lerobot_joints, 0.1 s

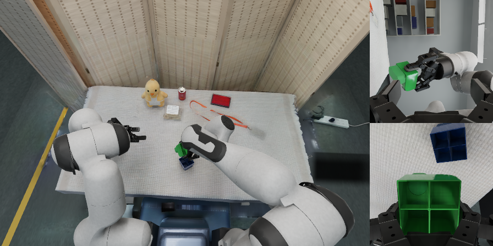R joints 36 -6 -6 -147 50 144 10, 390 40 195, -3 52 -86, -92 -35 -18, 60. L joints 2 35 34 -123 -75 53 25, 443 250 236, 5 -98 18, -1 18 98, 85. Camera 3 10 1147, 49 3 -87, 7 -100 1
{"right_j1.pos": 35.5, "right_j2.pos": -6.4, "right_j3.pos": -6.0, "right_j4.pos": -146.5, "right_j5.pos": 49.9, "right_j6.pos": 143.8, "right_j7.pos": 10.2, "right_grip.pos": 70, "left_j1.pos": 1.8, "left_j2.pos": 34.9, "left_j3.pos": 33.8, "left_j4.pos": -123.0, "left_j5.pos": -75.3, "left_j6.pos": 53.0, "left_j7.pos": 25.0, "left_grip.pos": 100}

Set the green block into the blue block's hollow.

{"right_j1.pos": 35.0, "right_j2.pos": -4.5, "right_j3.pos": -2.2, "right_j4.pos": -147.7, "right_j5.pos": 31.5, "right_j6.pos": 148.3, "right_j7.pos": 23.3, "right_grip.pos": 23, "left_j1.pos": 1.8, "left_j2.pos": 34.9, "left_j3.pos": 33.8, "left_j4.pos": -122.9, "left_j5.pos": -75.2, "left_j6.pos": 53.0, "left_j7.pos": 25.0, "left_grip.pos": 100}
